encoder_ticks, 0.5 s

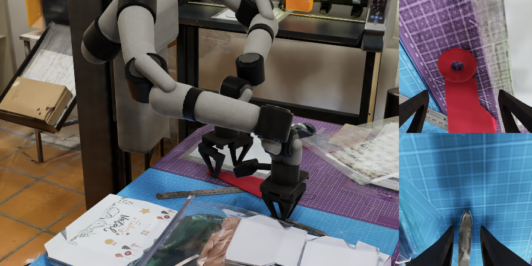R joints -47 49 -29 -66 -55 -81 -60, 510 -350 12, 0 0 -100, 20 98 0, 28. L joints -69 -7 -79 -82 -27 -31 -77, 339 -211 24, -1 0 -100, 39 92 -1, 74. Torso joints 529. Base. Camera 749 -1468 738, -32 85 -43, 94 35 0
1516,2600,1720,1297,1419,1124,1366,28,1261,1968,1151,1113,1737,1699,1170,74,529,0,0,2048

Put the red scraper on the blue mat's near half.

1511,2604,1709,1293,1431,1133,1361,28,1272,1966,1142,1120,1724,1700,1179,73,529,0,0,2048
